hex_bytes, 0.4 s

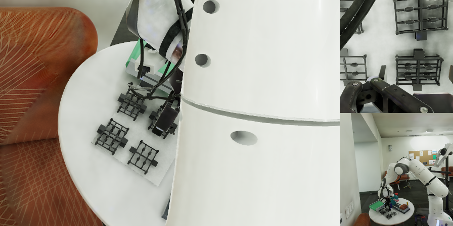R 280 679 623, 0 100 0, 35 0 94, 88. Camera 702, 30 69 66, 92 -40 0

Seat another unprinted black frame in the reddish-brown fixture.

80280F8097F88018050BF
